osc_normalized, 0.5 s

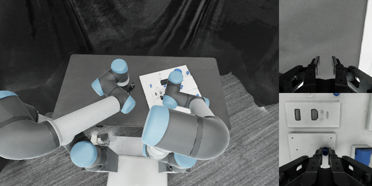R 368 -215 44, 0 0 -100, 27 -96 0, 11. L 372 71 138, 0 0 -100, 28 -96 0, 27. Camera -92 -42 1046, 46 2 -89, 1 -100 -2

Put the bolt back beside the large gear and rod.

[0.002, 0.002, 0.079, 0.000, 0.000, 0.000, 1.00, 0.000, 0.000, 0.000, 0.000, 0.000, 0.000, 0.36]
